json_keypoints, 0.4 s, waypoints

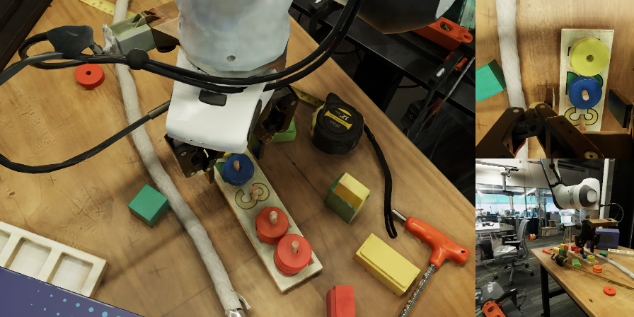R 571 29 41, 1 0 -100, -94 33 -1, 56. Camera 777 203 560, -36 -29 -88, -66 75 2
{"arm": {"points": [569.7, 29.1, 161.5, 607.1, 16.5, 42.0, 535.5, 41.6, 41.0]}}

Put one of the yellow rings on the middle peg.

{"arm": {"points": [554.1, -1.7, 170.3, 589.4, -14.0, 50.3, 518.4, 10.6, 50.4]}}
